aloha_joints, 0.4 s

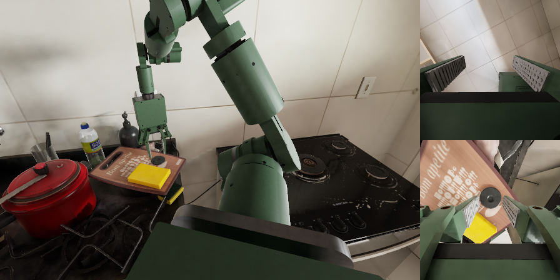R joints 55 90 38 90 29 67 -11, 408 -591 162, 3 -3 -100, -72 -69 0, 46. L joints -110 -92 106 -137 1 141 -15, 444 436 3, 28 0 -96, 1 -100 1, 85. Torso joints 172. Base. Head -76 31. Camera 66 -52 595, 21 -82 -53, -97 -25 1
[-1.918, -1.605, 1.843, -2.392, 0.020, 2.461, -0.270, 1.00, 0.967, 1.574, 0.667, 1.577, 0.505, 1.172, -0.191, 0.54, 0.172, 0.000, 0.000, 0.000, -1.322, 0.549]

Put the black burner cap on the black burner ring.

[-1.918, -1.605, 1.843, -2.392, 0.020, 2.461, -0.270, 1.00, 0.946, 1.568, 0.679, 1.594, 0.516, 1.135, -0.196, 0.76, 0.172, 0.000, 0.000, 0.000, -1.322, 0.548]
